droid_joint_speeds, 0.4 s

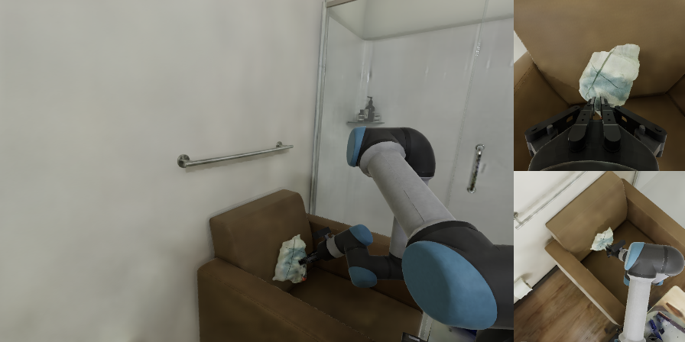R joints -233 -21 112 -214 -53 -33, 577 -293 -150, 74 2 -67, -9 -99 -12, 10. Camera 150 542 448, 62 -75 -23, -77 -64 2

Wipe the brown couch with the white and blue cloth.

[0.04, -0.29, -0.09, 0.26, -0.11, -0.24, 1.00]
